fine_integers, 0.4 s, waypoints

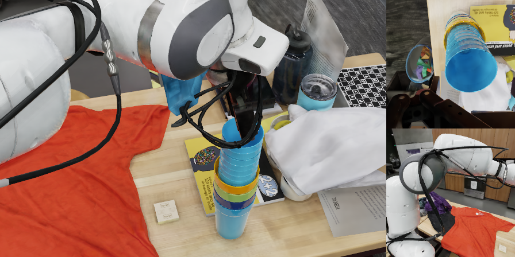R 513 377 370, 21 -2 -98, 10 100 0, 87. Camera 284 -121 983, 18 62 -76, 96 -28 0
51319,37656,37003,1451,29250,-200,8694

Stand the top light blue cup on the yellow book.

51257,37351,33672,1428,29251,-216,8800
